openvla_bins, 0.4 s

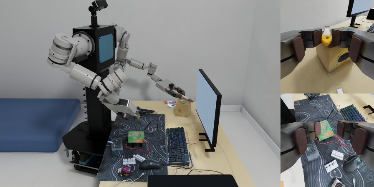R -50 148 1643, 28 39 88, 92 16 -36, 50. L 372 25 2362, 63 46 -63, -77 24 -59, 22. Camera 962, 0 -94 -34

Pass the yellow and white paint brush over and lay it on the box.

128 128 128 128 128 128 126 124 129 128 129 128 129 83
